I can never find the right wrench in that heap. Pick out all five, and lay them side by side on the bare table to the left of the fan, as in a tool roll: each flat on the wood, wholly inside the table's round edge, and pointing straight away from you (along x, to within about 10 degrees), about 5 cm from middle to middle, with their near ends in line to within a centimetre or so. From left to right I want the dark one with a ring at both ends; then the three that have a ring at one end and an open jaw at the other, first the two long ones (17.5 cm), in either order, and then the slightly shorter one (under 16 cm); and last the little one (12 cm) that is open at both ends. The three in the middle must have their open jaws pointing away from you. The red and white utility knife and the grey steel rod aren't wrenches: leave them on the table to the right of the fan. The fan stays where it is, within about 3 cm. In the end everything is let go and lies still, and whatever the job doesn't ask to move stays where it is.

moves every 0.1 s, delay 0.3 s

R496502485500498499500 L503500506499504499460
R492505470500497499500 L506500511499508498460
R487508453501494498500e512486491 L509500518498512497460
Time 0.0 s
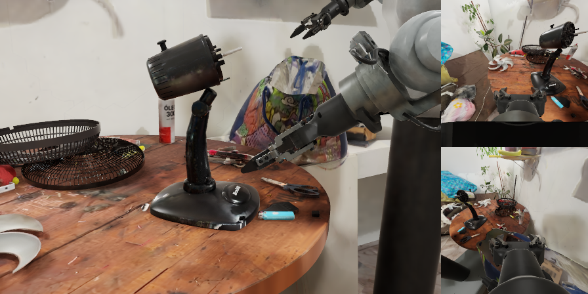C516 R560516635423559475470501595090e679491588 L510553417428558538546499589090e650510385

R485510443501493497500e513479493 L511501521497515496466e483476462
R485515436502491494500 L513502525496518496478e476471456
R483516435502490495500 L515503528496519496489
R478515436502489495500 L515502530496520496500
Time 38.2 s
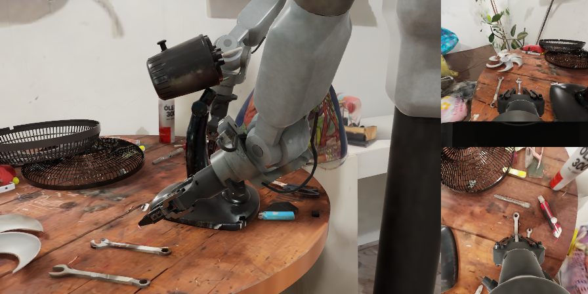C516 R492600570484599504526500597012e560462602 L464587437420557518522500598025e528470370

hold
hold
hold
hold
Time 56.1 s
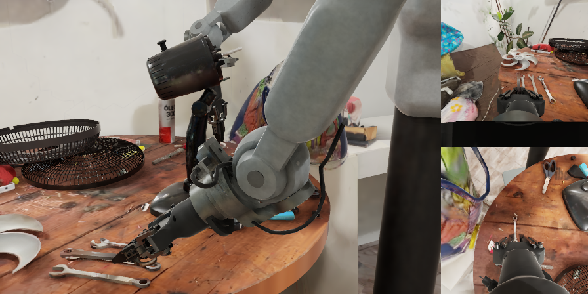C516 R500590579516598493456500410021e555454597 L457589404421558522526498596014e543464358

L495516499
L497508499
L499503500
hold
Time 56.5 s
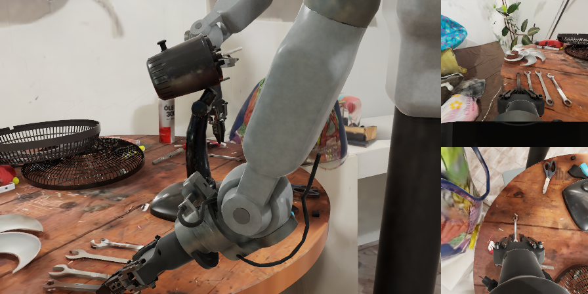C516 R500590579516598493456500410021e555454597 L452600402420557519522499598014e534471365

hold
R501510499 L501501500500500499514
R503521499 L501501500500500499512
R505525498 L502491500500500499510
R504522498 L504481499
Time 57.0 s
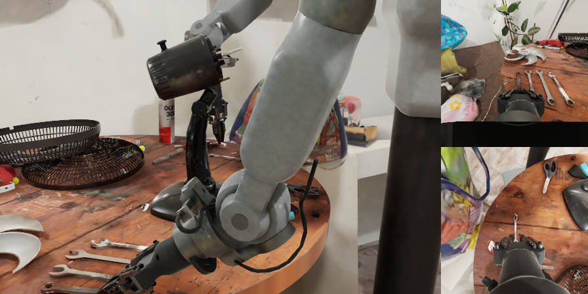C516 R500591579516598493457500410021e555455597 L452601402420557519522499598015e533472366

R502516498 L507472499
R502512498 L510471500
R500506498500500500479 L512476500
R499502498500500500479 L511480500
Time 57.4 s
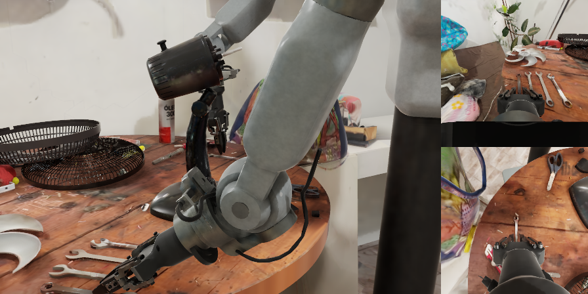C516 R501599579516598493457500410021e554459596 L453596401420558518522500597025e537469363

R498500499500500501489 L507489500
R499500499500500501493 L502496502
R500500499500501500493e498497498
R500500499499501500493e498497497
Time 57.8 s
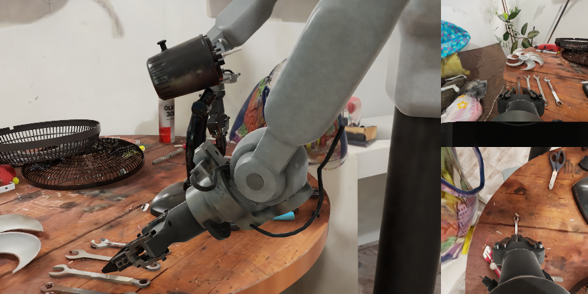C516 R502601578516598493457501410007e553461595 L457587400420558518522499598025e545464356

hold
hold
hold
hold
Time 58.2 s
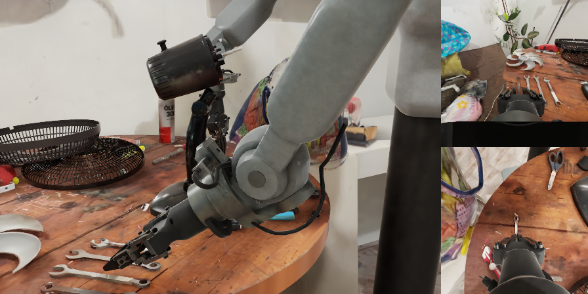C516 R502601578516598492456500410007e553460595 L457587400420558519522499598025e546464356

hold
R500486499 L512494507499506499500
R500472498 L524489514499512498500
R502454495500503500493 L537484522500516497500
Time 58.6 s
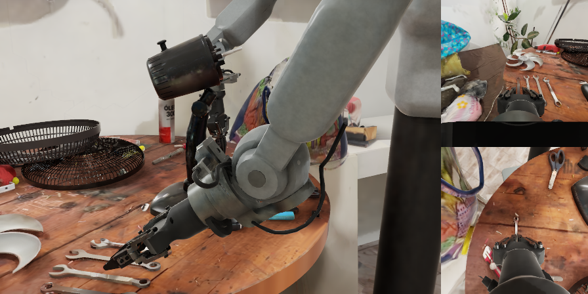C516 R502601578516598492456500410007e553459595 L457587401420557519522499598025e547464355

R506444492500506499493 L544479530500520496500
R514443482499511499493 L547477535500521496500
R521447474498515499493 L543475538500521497500
R532464463496520497493e531478517 L540474541499522498500
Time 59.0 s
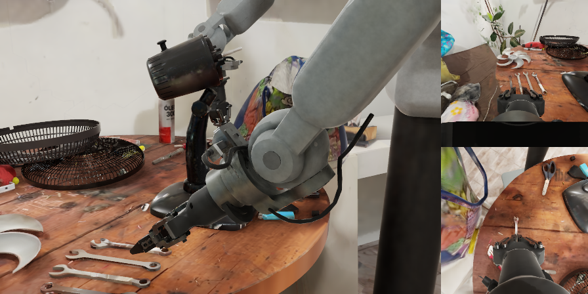C516 R504589576517598492453501412007e556451597 L469582407428562533542501591025e561464349

R537478457496525496493e531490519 L540476541498523498500
R542492450494526496493 L544481543498523497500
R540498448493526497493 L543483544497523497500
R537503445493527496493 L542485547496523497500
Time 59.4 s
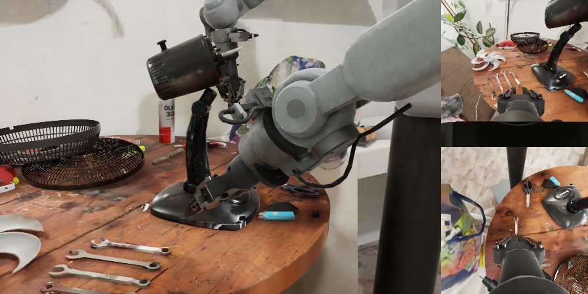C516 R513571564517597485431501428007e566439602 L489574423447567552570500571025e587473344

R534505444492527496493 L541486549496523498500
R530506441491526497493 L541488551496523498500
R528506440491526498493 L540491552496523498500
R523506443492523499493e510529512 L538493553496524499500
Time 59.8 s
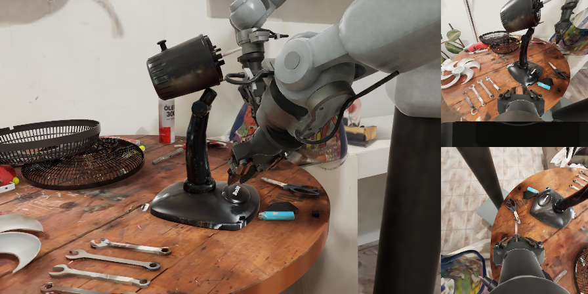C516 R527571543512595471407500462007e575440608 L507568440470572562590500544025e585471344

R521506447492521499493e505532509 L537495552495523499500
R516506454492518499493 L533498549495520499500
R515506460493515499493 L529499546496519499500
R510504469495512500493 L523500539496516500500
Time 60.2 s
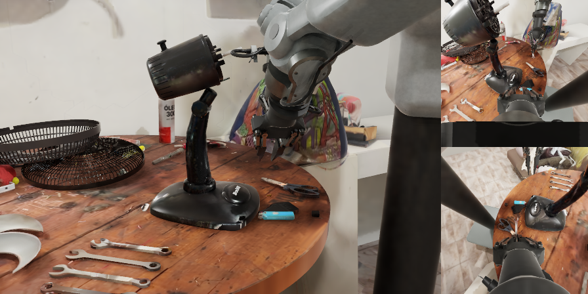C516 R535574521499591458400499500007e578449612 L522564462492577564599500512025e564464348

R510503474496508499493 L517501534497513500500
R505502485498504499493e490503495 L514501527498510500500
R503501493e491495495 L508502521498508501500
L504501511499504500500
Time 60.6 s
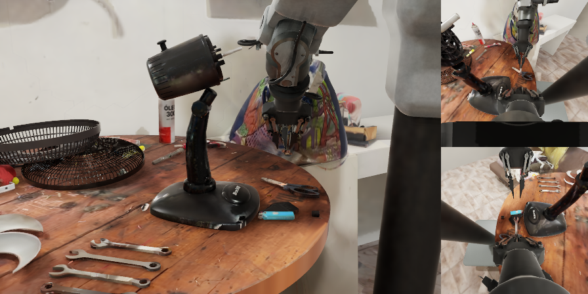C516 R538576507489587452402500521007e578457613 L532564479508581559599500487025e537456363

L500500503
Le498496502
Le498496502
hold
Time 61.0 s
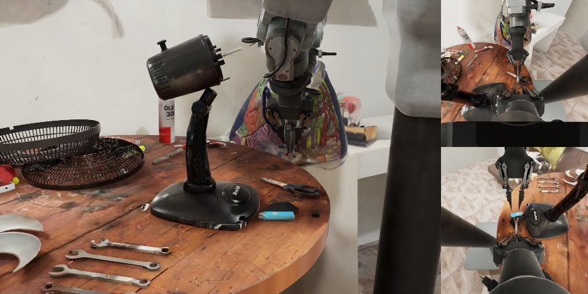C516 R539577504489587452403501523007e575458612 L536564486513582556597500477025e527455372

hold
hold
hold
hold
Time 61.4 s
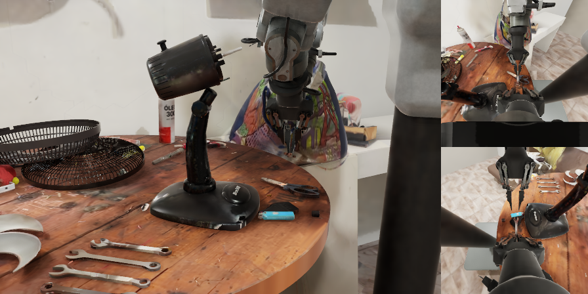C516 R539577504489587452403500523007e575458611 L536564486513582556597499478025e526455373

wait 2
L502508514502500500500
L504516528503500499500
L506521529503500499500
L504522527
L504519518501500499500
L503515511
L500509504500500500475
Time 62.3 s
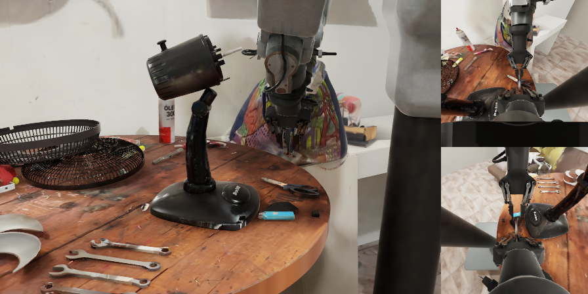C516 R539576504489587452403500523007e575458611 L537571496513579559598500478025e519459381

L501502502500500500475
L500500501500500500485
L500500500500500500492
L500500500500500500492
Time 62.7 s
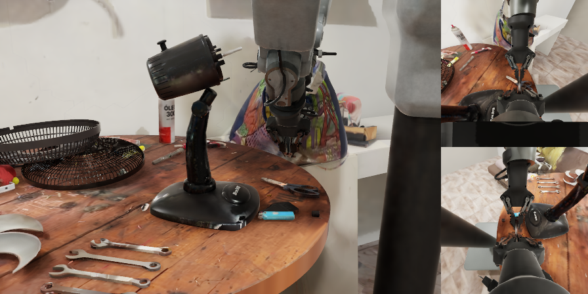C516 R539576504489587452403500523007e575458611 L538576500514579560598500478012e515464387

L500500500500500500492
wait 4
R500500500500500500519
R500500500500500500519
R500500501500500500516
R499500501500500501505
hold
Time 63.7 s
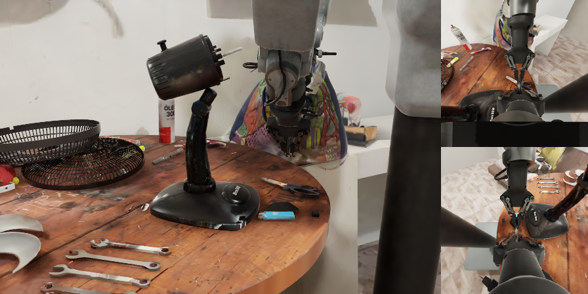C516 R539576504489587452403500523016e575458611 L538575500514579560598499478008e515464387

hold
hold
R500489508
R501478516501500500500
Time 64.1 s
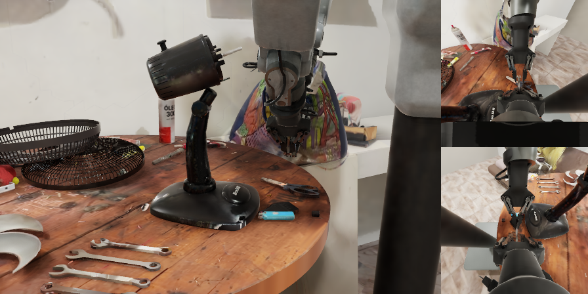C516 R540576504489587452403500523026e576457612 L538575500514579560598500478008e516464387

R497469529505501500500 L495498487501494500492
R494465539507501499500 L490497474502488499492
R490470541509501500500e525464502 L486496459503482499492
R486478541511501500500e513462495 L482494451505478500492
R489485536511500499500 L479494447505475499492
